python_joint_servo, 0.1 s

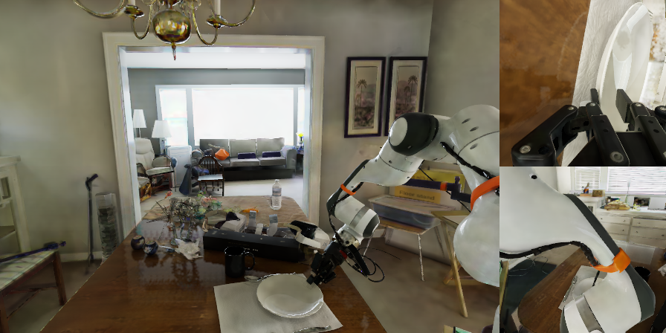R joints -60 51 14 -102 42 118 -59, 477 -260 37, 31 75 -59, 23 54 81, 27. Camera 138 536 611, 60 -78 -18, -79 -61 -1
arm.servo_j([-1.050, 0.894, 0.252, -1.789, 0.732, 2.051, -1.028])
arm.gripper.move(0.027)

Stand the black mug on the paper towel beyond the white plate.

arm.servo_j([-1.041, 0.822, 0.225, -1.803, 0.695, 2.054, -0.988])
